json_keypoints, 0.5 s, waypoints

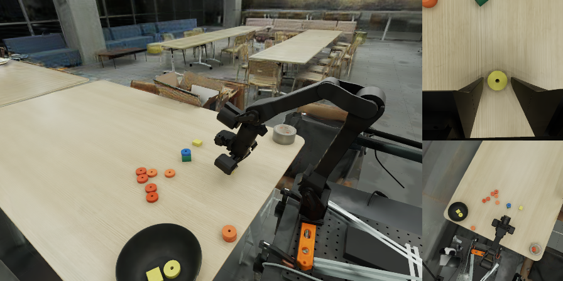R 266 -91 19, 32 -11 -94, -32 -95 1, 49. Camera 159 538 515, 23 -82 -52, -96 -27 0
{"arm": {"points": [228.5, -77.7, 132.2, 277.6, -58.4, 19.0, 255.3, -124.0, 19.3]}}

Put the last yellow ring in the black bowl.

{"arm": {"points": [228.7, -77.7, 128.2, 277.3, -59.4, 15.0, 255.6, -123.0, 15.3]}}
